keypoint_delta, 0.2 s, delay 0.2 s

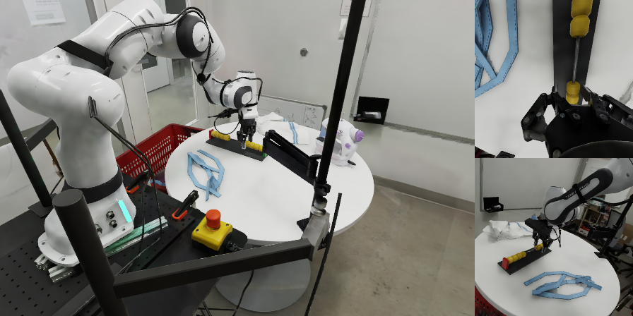R 49 641 1122, 3 100 1, 55 -2 83, 57. Camera 687, 0 54 84, 100 0 0

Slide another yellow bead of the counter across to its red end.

R504502503500501509494500502
